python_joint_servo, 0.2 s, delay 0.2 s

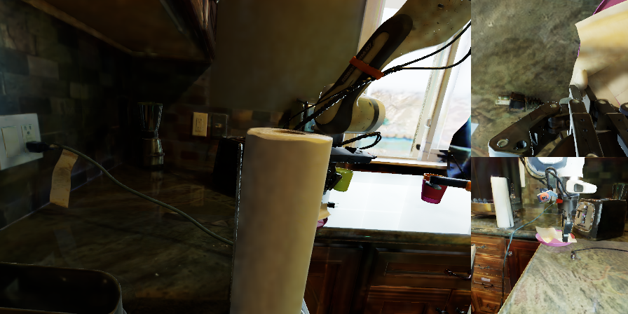R joints 19 6 -27 -143 6 150 12, 469 -71 44, 0 0 -100, 42 91 0, 9. Camera 97 552 309, 77 -59 -22, -59 -80 8
arm.servo_j([0.340, 0.110, -0.478, -2.494, 0.096, 2.620, 0.204])
arm.gripper.move(0.009)

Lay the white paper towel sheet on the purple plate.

arm.servo_j([0.340, 0.110, -0.477, -2.494, 0.096, 2.620, 0.204])
arm.gripper.move(0.048)
